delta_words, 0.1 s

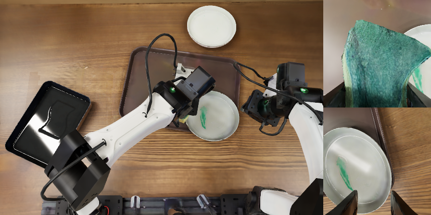R 261 789 249, -26 94 21, 85 32 -42, 33. L 58 777 280, 10 92 39, 98 -3 -17, 52. Camera 904, 0 95 31, 100 0 0

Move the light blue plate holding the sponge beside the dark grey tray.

R left 5 down 3 near 15 tipaway 1 ccw 4 tipleft 1 open 1 L right 14 down 6 near 12 tipnear 2 cw 4 close 40
